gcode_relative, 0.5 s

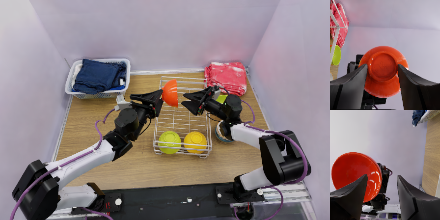R 347 -94 260, 63 77 6, -1 8 -100, 50. L 324 20 316, 92 -40 2, 2 7 100, 52. Camera -134 25 896, 56 -3 -83, -6 -100 0

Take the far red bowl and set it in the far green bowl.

T1 G91 G1 X-4.5 Y12.4 Z2.0 A-0.1 B0.1 C0.0 S50.3
T2 G91 G1 X-0.3 Y-0.2 Z0.2 A-0.2 B0.0 C0.1 S10.3
